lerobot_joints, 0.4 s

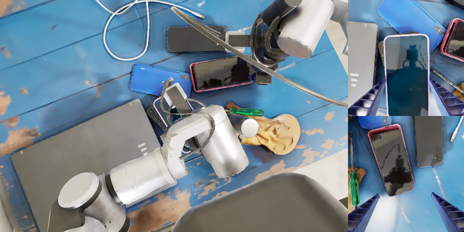R joints -43 -67 45 -101 -72 69 -116, 388 -275 86, 15 19 -97, 91 -42 6, 102. L joints -53 4 -65 -92 20 104 -3, 305 -55 53, 37 10 -92, 18 -98 -4, 82. Camera 180 19 997, 15 -6 -99, -38 -93 0
{"right_j1.pos": -43.1, "right_j2.pos": -67.4, "right_j3.pos": 45.1, "right_j4.pos": -100.7, "right_j5.pos": -71.6, "right_j6.pos": 69.5, "right_j7.pos": -116.4, "right_grip.pos": 99, "left_j1.pos": -53.4, "left_j2.pos": 4.4, "left_j3.pos": -65.0, "left_j4.pos": -91.9, "left_j5.pos": 19.9, "left_j6.pos": 104.1, "left_j7.pos": -2.8, "left_grip.pos": 79}

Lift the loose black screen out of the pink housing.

{"right_j1.pos": -45.2, "right_j2.pos": -65.2, "right_j3.pos": 46.8, "right_j4.pos": -97.4, "right_j5.pos": -72.2, "right_j6.pos": 71.4, "right_j7.pos": -122.4, "right_grip.pos": 100, "left_j1.pos": -56.9, "left_j2.pos": 5.3, "left_j3.pos": -69.2, "left_j4.pos": -90.1, "left_j5.pos": 24.1, "left_j6.pos": 101.3, "left_j7.pos": -8.6, "left_grip.pos": 40}
